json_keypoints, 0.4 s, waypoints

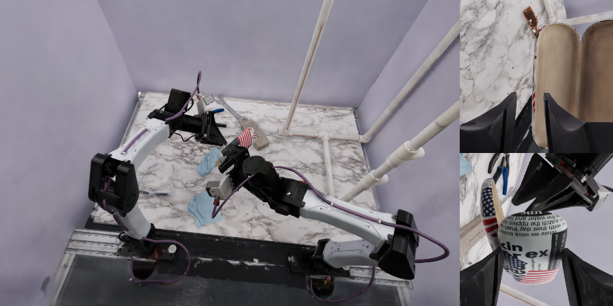R 249 24 283, 64 66 -38, 21 32 92, 59. L 334 70 237, 17 -89 -42, -35 -45 82, 28. Camera -158 10 923, 54 3 -84, 9 -100 2
{"right": {"points": [171.4, -55.2, 328.9, 240.1, 11.6, 246.5, 257.1, 37.2, 319.6]}, "left": {"points": [313.8, 177.0, 286.8, 325.6, 59.1, 256.2, 342.2, 80.7, 216.8]}}

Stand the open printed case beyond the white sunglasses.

{"right": {"points": [171.3, -55.2, 328.9, 244.4, 18.3, 265.4, 252.6, 30.6, 300.7]}, "left": {"points": [302.5, 161.0, 277.4, 318.9, 43.0, 249.6, 337.4, 64.3, 211.2]}}
